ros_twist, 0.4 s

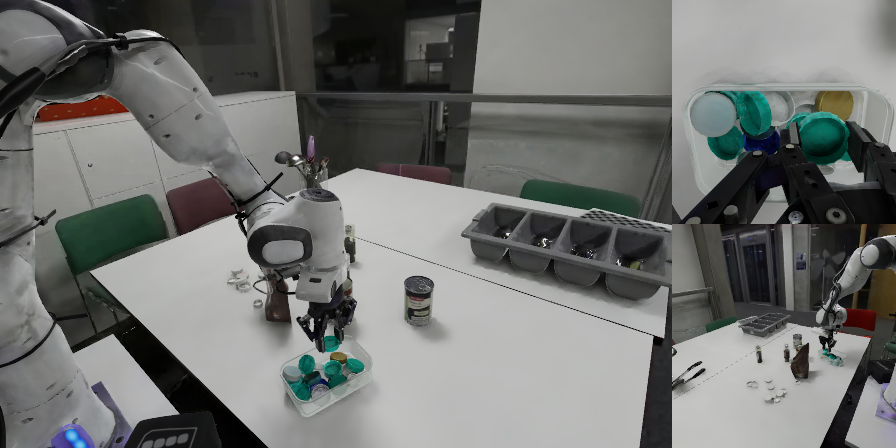R 442 -223 80, 0 1 -100, 96 -27 -1, 39. Camera 30 -659 636, 66 63 -42, 67 -74 -6

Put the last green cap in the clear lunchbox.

twist: {linear: {x: 0.001, y: 0.001, z: -0.032}, angular: {x: 0.00, y: 0.00, z: 0.00}}
gripper: {position: 0.000}
